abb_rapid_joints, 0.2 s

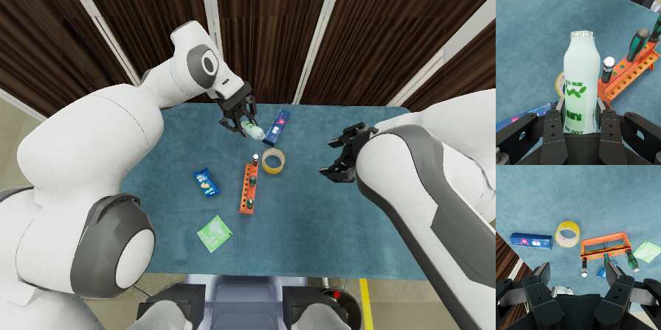R joints 5 -25 -8 -143 22 127 52, 455 -215 333, 21 35 -91, -92 39 -6, 68. L joints -5 36 -9 -83 -29 101 90, 606 -12 206, -36 -48 -80, -69 71 -12, 34. Camera 242 -18 848, 34 1 -94, 2 -100 0
T_ROB_R: MoveAbsJ [4.6,-25.2,-8.2,-142.9,22.1,127.2,52.1], vmax, fine, tool0;
T_ROB_R: g_MoveTo 68.2;
T_ROB_L: MoveAbsJ [-5.1,35.8,-9.0,-83.2,-28.6,101.2,89.7], vmax, fine, tool0;
T_ROB_L: g_MoveTo 33.5;

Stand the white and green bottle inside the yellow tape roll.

T_ROB_R: MoveAbsJ [7.1,-22.5,-7.0,-141.7,28.3,132.1,55.3], vmax, fine, tool0;
T_ROB_R: g_MoveTo 68.4;
T_ROB_L: MoveAbsJ [-3.6,35.3,-10.3,-82.9,-34.1,97.8,85.7], vmax, fine, tool0;
T_ROB_L: g_MoveTo 0.1;
